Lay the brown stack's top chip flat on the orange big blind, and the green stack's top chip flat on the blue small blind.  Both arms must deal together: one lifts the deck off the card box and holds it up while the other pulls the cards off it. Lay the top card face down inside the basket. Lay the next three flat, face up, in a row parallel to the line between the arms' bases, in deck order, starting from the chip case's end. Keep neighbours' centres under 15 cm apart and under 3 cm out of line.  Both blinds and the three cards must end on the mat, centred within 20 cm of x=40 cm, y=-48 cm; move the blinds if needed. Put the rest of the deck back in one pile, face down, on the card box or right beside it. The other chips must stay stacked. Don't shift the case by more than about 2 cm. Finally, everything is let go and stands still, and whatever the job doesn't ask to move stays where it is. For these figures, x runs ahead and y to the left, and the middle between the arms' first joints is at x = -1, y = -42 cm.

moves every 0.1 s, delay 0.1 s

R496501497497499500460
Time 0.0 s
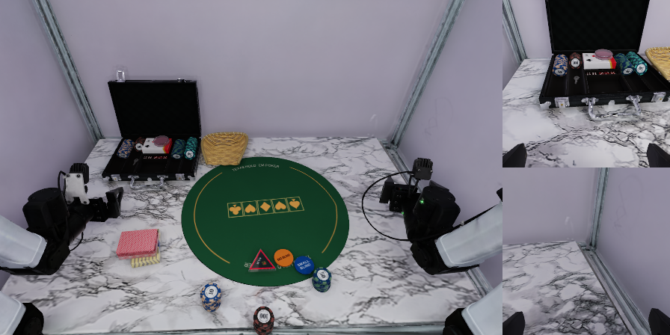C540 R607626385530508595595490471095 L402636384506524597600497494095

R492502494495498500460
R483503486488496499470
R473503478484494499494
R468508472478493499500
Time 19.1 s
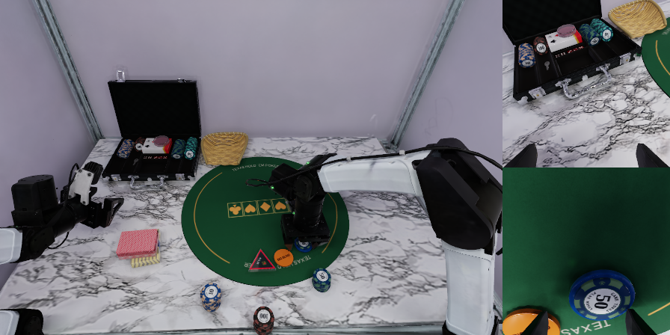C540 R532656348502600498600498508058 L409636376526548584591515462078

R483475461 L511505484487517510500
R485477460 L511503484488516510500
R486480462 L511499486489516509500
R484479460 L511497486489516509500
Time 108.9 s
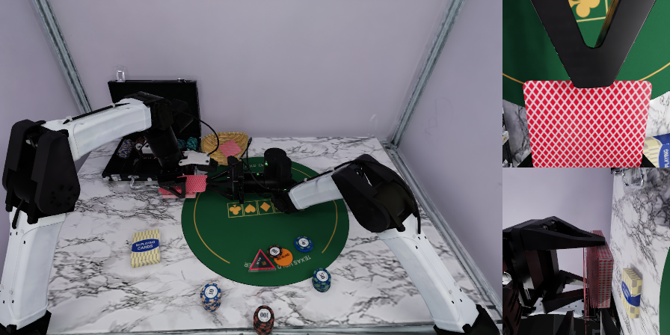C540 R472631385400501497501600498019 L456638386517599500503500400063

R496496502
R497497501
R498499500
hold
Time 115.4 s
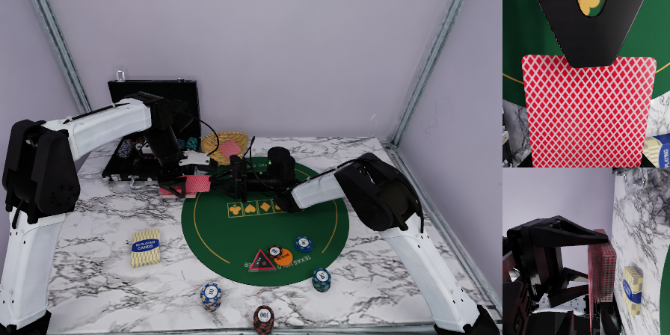C540 R474630385400500497500600498019 L456638386517599500503500400063

hold
R497502501
R494502500
R493503500
R495506500
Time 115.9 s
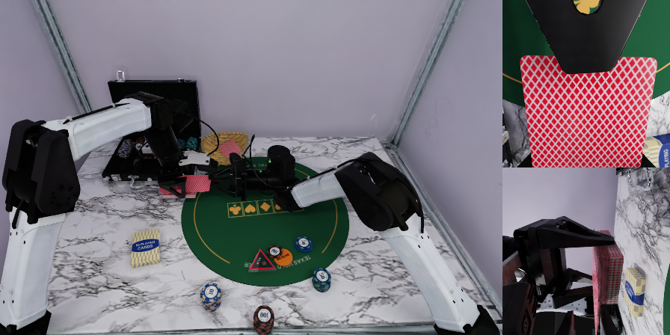C540 R473627385400499497499600500019 L456638386517599500503500400063

R496510499
R497512498498500498500
R497512498498500498500
R497512498498500498500
R497512498498500498500
R498511499
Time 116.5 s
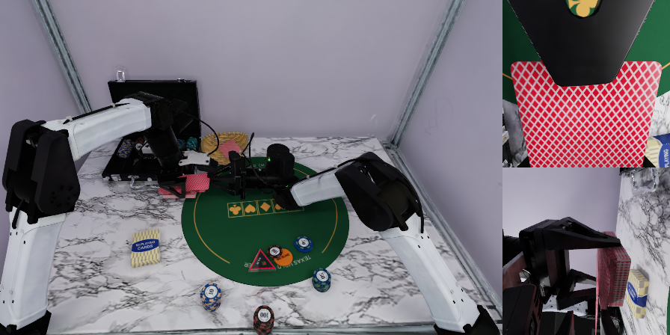C540 R472627385400499496499600500019 L456638386517599500503500400063

R498510500
R500509502
R500509502
R500509502
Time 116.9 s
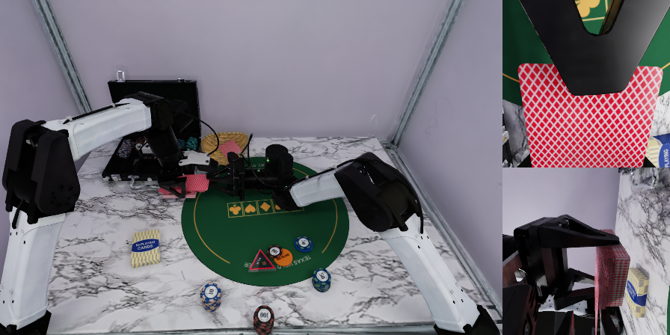C540 R472627385400499496499600500019 L456638386517599500503500400063

R500509502
R500508502
R501505501
hold
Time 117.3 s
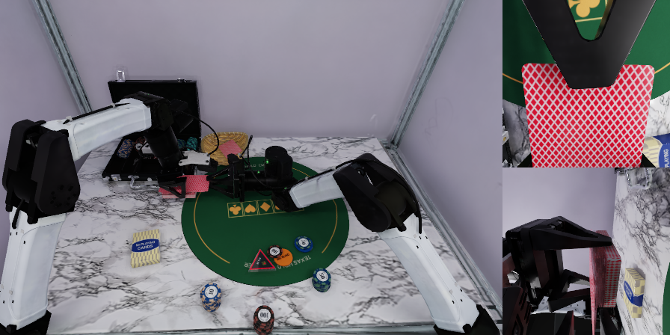C540 R472630385400500496500600499019 L456638386517599500503500400063

hold
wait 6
R500499500500500500495
R500499500500500500495
R501499500500500500495
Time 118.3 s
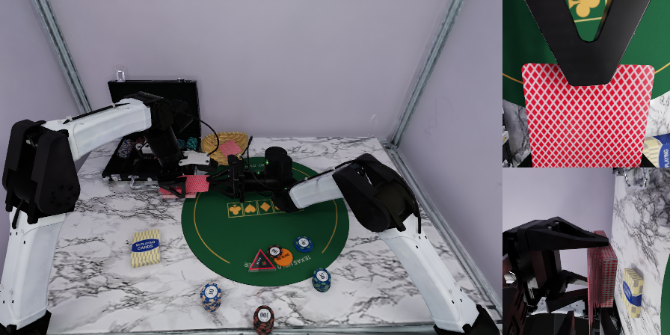C540 R472630385400500497500600499016 L456638386517599500503500400063

R500499500500500500495
R500499500500500500495
R500499500500500500495
R500499500500500500495
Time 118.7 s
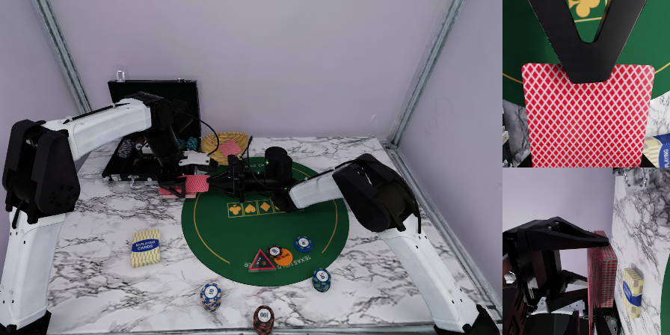C540 R472630385400500497500600499009 L456638386517599500503500400063

R500499500500500500495
R500499500500500500495
hold
hold
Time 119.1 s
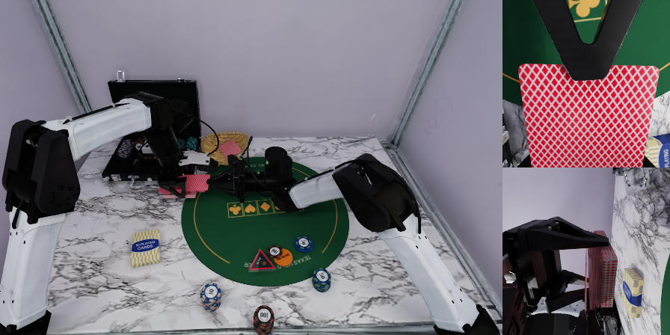C540 R472630385400500497500600498000 L456638386517599500503500400063

hold
hold
R500499500500500500508
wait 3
R501495500500500501500
R501491500500500502500
R501487500500500503500
R502483499500500504500
R504480499500500505500
R506477499501500506500
R511478499501500506500
R516478498501500505500
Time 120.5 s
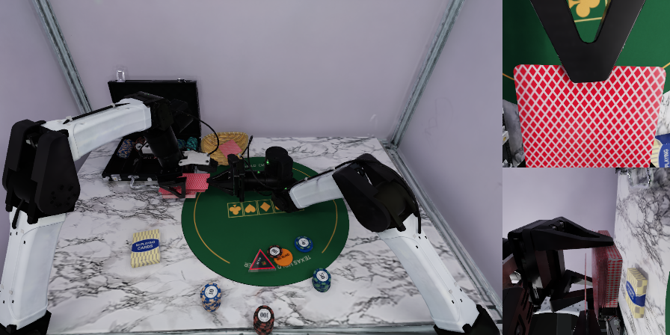C540 R472628385400498496498600498000 L456638386517599500503500400063

R524479499501500505500
R530478499501499505500
R533478499502499505500
R535480498502498504500
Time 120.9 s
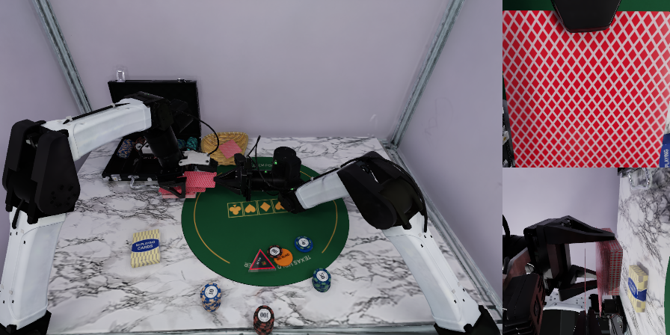C540 R479627385400497498497600496000 L456638386517599500503500400063

R537482497502498504500
R536483496502498503500
R526485494502497503500
R522486493503497503500
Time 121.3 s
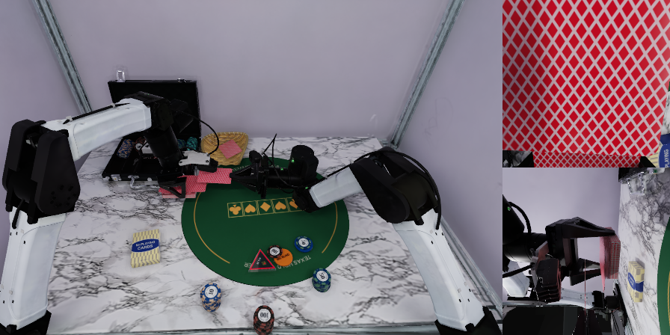C540 R489626387400495500495600496000 L456638386517599500503500400063

R519487492502496503500
R520489491502497502500
R519489493501497502500
R515487494502498502500
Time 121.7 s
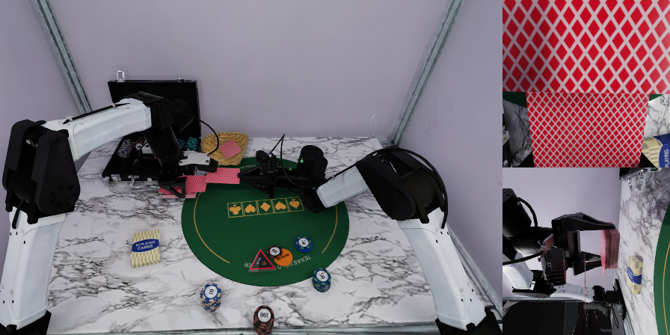C540 R494626387400495498495600497000 L456638386517599500503500400063

R512487494502498502500
R511489493501497502500
R512490493501497501500
R514491495
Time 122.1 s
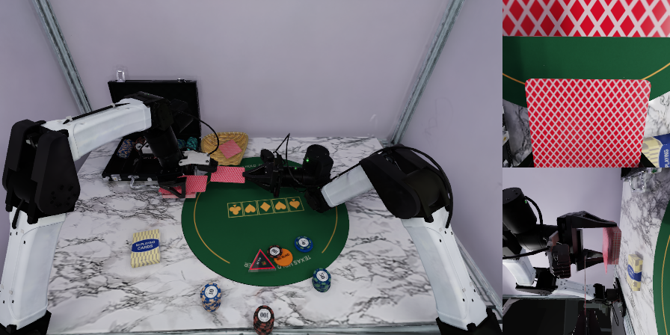C540 R496624386400494498494600498000 L456638386517599500503500400063

R513491495
R510491495
R506491494
R504492493
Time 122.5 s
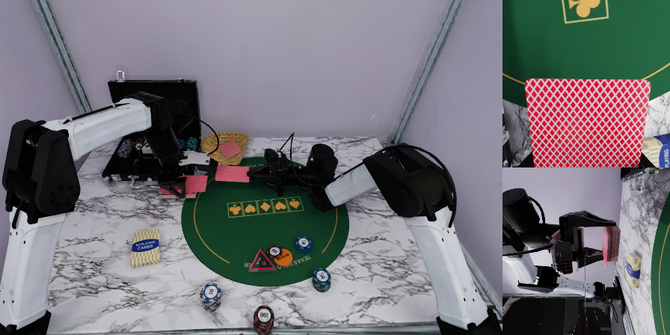C540 R499624387400494498494600498000 L456638386517599500503500400063

R504492494
R504492494
R503492495
R502494497
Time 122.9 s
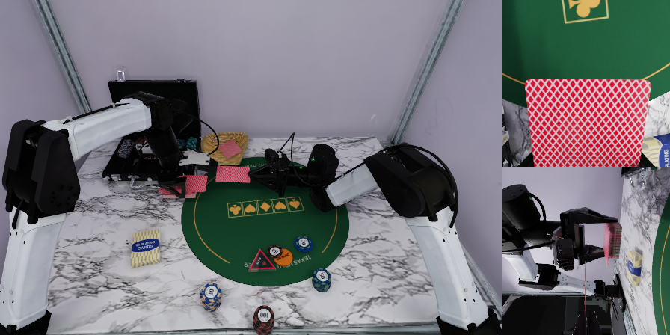C540 R500623386400494496494600498000 L456638386517599500503500400063

R501498499
hold
R500503501
R500503501
